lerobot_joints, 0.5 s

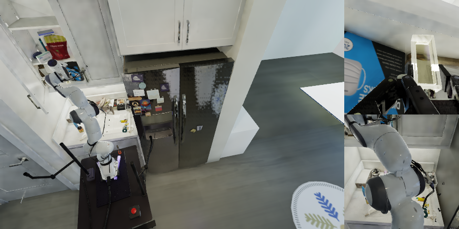R joints -20 14 46 -64 -20 113 10, 705 184 598, 62 10 -78, -18 98 -2, 36. Camera -940 -346 1503, 65 -24 -72, -34 -94 0
{"j1.pos": -20.0, "j2.pos": 14.4, "j3.pos": 46.3, "j4.pos": -64.5, "j5.pos": -20.3, "j6.pos": 112.7, "j7.pos": 10.4, "grip.pos": 39}

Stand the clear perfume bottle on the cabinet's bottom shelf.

{"j1.pos": -19.8, "j2.pos": 15.3, "j3.pos": 45.9, "j4.pos": -64.1, "j5.pos": -20.7, "j6.pos": 114.6, "j7.pos": 11.1, "grip.pos": 0}
